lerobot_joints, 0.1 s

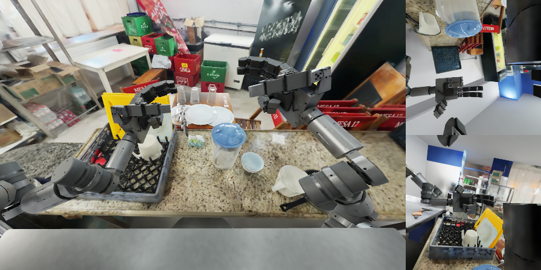R joints 134 -90 34 117 -30 -73 -59, 390 -130 545, -13 98 -14, -80 -2 60, 162, tips -101 3 163, -214 -172 119, -193 -198 119, -51 -80 42, -35 -101 42. L joints -132 -68 -27 120 40 -69 22, 435 116 459, -6 -99 11, 86 -11 -49, 141, tips -105 17 159, -185 169 131, -162 192 133, -47 84 40, -28 103 41. Torso joints 60. Base. Camera 35 1 744, 68 -1 -73, 0 -100 1
{"right_j1.pos": 134.5, "right_j2.pos": -89.5, "right_j3.pos": 34.2, "right_j4.pos": 117.1, "right_j5.pos": -29.8, "right_j6.pos": -72.9, "right_j7.pos": -58.7, "right_grip.pos": 100, "right_thumb_x.pos": -100.7, "right_thumb_y.pos": 3.2, "right_thumb_z.pos": 163.0, "right_index_x.pos": -213.8, "right_index_y.pos": -171.7, "right_index_z.pos": 119.0, "right_middle_x.pos": -193.3, "right_middle_y.pos": -198.1, "right_middle_z.pos": 119.3, "right_ring_x.pos": -51.4, "right_ring_y.pos": -80.1, "right_ring_z.pos": 42.2, "right_little_x.pos": -34.7, "right_little_y.pos": -101.3, "right_little_z.pos": 41.6, "left_j1.pos": -132.1, "left_j2.pos": -67.7, "left_j3.pos": -27.1, "left_j4.pos": 120.1, "left_j5.pos": 40.5, "left_j6.pos": -68.6, "left_j7.pos": 22.2, "left_grip.pos": 84, "left_thumb_x.pos": -105.4, "left_thumb_y.pos": 17.2, "left_thumb_z.pos": 158.7, "left_index_x.pos": -185.0, "left_index_y.pos": 169.1, "left_index_z.pos": 131.2, "left_middle_x.pos": -162.4, "left_middle_y.pos": 192.4, "left_middle_z.pos": 132.8, "left_ring_x.pos": -46.7, "left_ring_y.pos": 83.6, "left_ring_z.pos": 40.4, "left_little_x.pos": -28.4, "left_little_y.pos": 103.4, "left_little_z.pos": 40.7, "t1.pos": 60.5, "forward.pos": 0.0, "left.pos": 0.0, "turn_left.pos": 0.0}

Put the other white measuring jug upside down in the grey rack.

{"right_j1.pos": 134.5, "right_j2.pos": -89.5, "right_j3.pos": 34.2, "right_j4.pos": 117.1, "right_j5.pos": -29.8, "right_j6.pos": -72.9, "right_j7.pos": -58.7, "right_grip.pos": 100, "right_thumb_x.pos": -100.6, "right_thumb_y.pos": 2.8, "right_thumb_z.pos": 163.0, "right_index_x.pos": -213.5, "right_index_y.pos": -171.5, "right_index_z.pos": 119.4, "right_middle_x.pos": -193.0, "right_middle_y.pos": -197.8, "right_middle_z.pos": 119.7, "right_ring_x.pos": -51.5, "right_ring_y.pos": -80.1, "right_ring_z.pos": 42.1, "right_little_x.pos": -34.8, "right_little_y.pos": -101.4, "right_little_z.pos": 41.5, "left_j1.pos": -131.9, "left_j2.pos": -66.9, "left_j3.pos": -27.2, "left_j4.pos": 120.8, "left_j5.pos": 39.6, "left_j6.pos": -67.4, "left_j7.pos": 22.3, "left_grip.pos": 83, "left_thumb_x.pos": -105.4, "left_thumb_y.pos": 17.7, "left_thumb_z.pos": 158.6, "left_index_x.pos": -184.8, "left_index_y.pos": 168.9, "left_index_z.pos": 131.4, "left_middle_x.pos": -162.2, "left_middle_y.pos": 192.2, "left_middle_z.pos": 133.0, "left_ring_x.pos": -46.7, "left_ring_y.pos": 83.6, "left_ring_z.pos": 40.3, "left_little_x.pos": -28.6, "left_little_y.pos": 103.6, "left_little_z.pos": 40.2, "t1.pos": 60.5, "forward.pos": 0.0, "left.pos": 0.0, "turn_left.pos": 0.0}
